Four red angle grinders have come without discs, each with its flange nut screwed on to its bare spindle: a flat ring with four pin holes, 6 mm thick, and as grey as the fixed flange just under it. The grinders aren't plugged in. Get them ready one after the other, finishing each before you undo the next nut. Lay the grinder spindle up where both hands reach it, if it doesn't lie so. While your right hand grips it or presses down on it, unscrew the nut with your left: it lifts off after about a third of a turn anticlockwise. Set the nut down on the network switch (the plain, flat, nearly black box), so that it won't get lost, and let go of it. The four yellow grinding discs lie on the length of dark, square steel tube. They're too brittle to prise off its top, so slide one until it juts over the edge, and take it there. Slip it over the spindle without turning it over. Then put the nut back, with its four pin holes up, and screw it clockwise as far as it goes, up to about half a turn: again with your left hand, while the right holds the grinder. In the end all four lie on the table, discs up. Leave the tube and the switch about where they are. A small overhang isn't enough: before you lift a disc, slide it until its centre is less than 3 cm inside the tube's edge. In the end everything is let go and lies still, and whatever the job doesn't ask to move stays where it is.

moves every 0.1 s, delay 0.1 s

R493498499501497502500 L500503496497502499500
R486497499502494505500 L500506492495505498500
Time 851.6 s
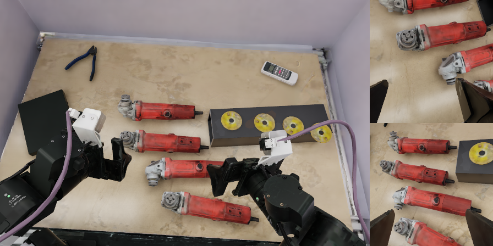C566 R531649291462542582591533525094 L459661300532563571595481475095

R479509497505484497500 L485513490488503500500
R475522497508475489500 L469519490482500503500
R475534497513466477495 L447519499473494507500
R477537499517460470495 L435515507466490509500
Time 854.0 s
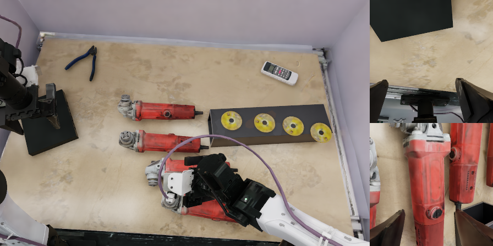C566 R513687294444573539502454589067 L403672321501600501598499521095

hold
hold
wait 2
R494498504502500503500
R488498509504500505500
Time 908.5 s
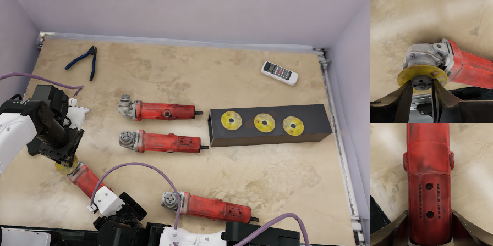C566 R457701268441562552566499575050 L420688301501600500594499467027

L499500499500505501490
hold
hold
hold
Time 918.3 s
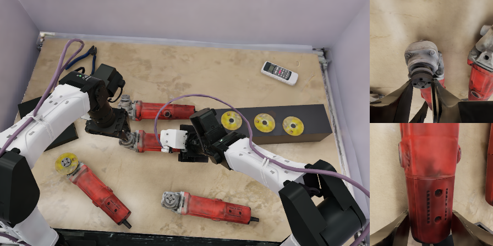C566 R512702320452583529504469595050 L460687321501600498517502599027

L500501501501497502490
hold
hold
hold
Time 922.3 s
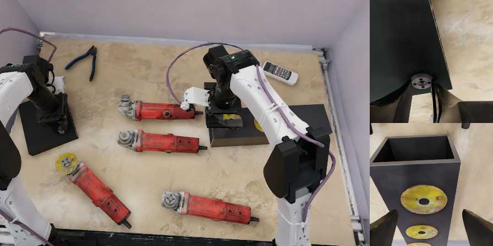C566 R540682337498600501496499600085 L405700332500600500599500515027

R507503488494497497500 L502498502
R505502489495497497500 L501498502
R504502491496498498500 L501499502
R503501494497499498500 L501499502
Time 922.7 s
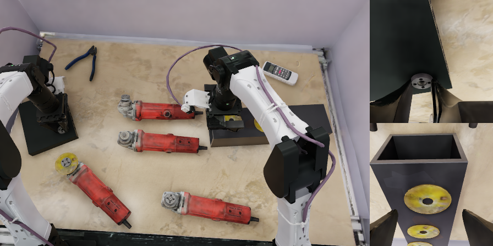C566 R541682335500600497494503600085 L405700332500600500599500515027

R502500497 L501499502
hold
hold
R499499502
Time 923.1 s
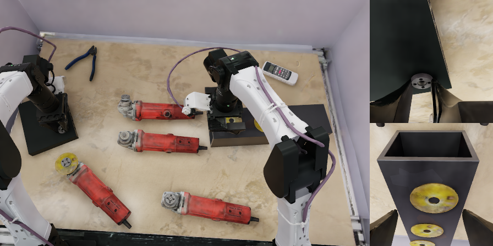C566 R542682333501600495493505600085 L405700332501600500599499515027

R499499502
R499499502
R499499502
R499500502
R499500502
R499500502
R499500502
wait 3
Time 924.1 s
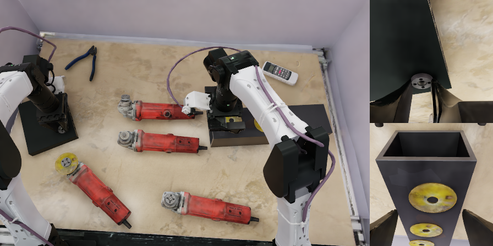C566 R542682334501600495493505600085 L405700332501600500599499516027

hold
R498504501501500501500 L500500500500500500521
R497507501 L500500500500500500520
R497510499 L500500500500500500519
R498512497
R498512496
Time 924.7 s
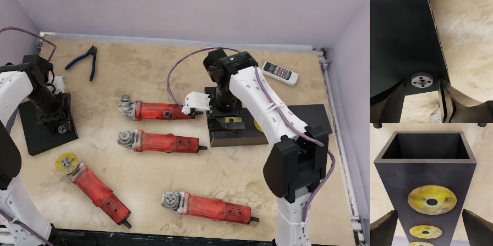C566 R542685333501600495493505600085 L405700332501600500599499516046

R497509498
R497506499 L500495497499500500500
R497506499 L501491494497500499500
R497508499 L500485497499500500500
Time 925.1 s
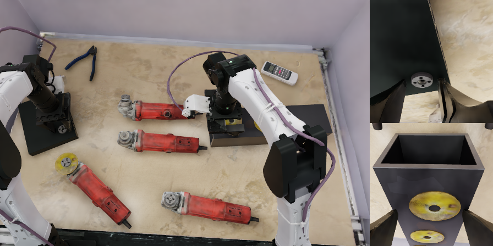C566 R542686333502600495493505600085 L405700332501600500599500516046

R497509500 L500481501500500500500
R497509497 L500485500
R497509494 L500489499
R497508494 L501494497
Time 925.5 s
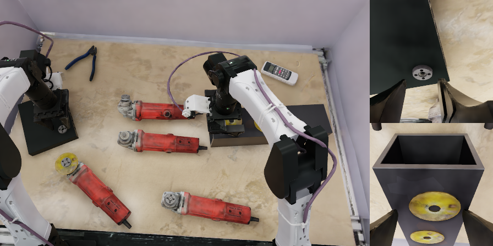C566 R542686333501600496493504600085 L405696333500600500599500516046

R497507493 L501496496
R498507487 L501496497
R499506480 L500496498
R500506475 L500496499
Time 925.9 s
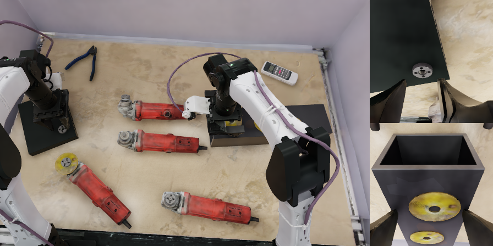C566 R542686333501600499493501600086 L405696332501600499599500516046

R500505471 L500496499
R499505469496501500500 L500496500
R499505470496501500500 L500496500
R499504470494501500500 L500497500
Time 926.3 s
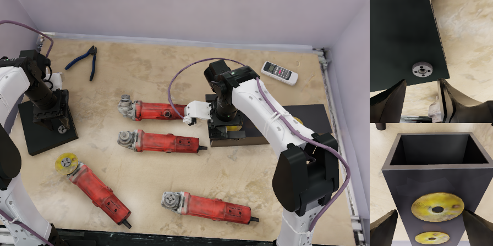C566 R543687330502600502493498600086 L405695332501600499599500516046

R499504470493501500500
R498503473493501500500
R498503472492501500500 L500502499
R499503473492501500500 L500502499
